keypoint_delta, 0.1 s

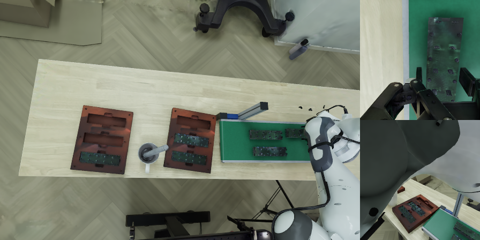R 776 917 153, 10 99 11, 1 11 -99, 56. Camera 1004, 18 96 20, 98 -18 0

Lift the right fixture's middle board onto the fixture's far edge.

R500497500500499505500500496
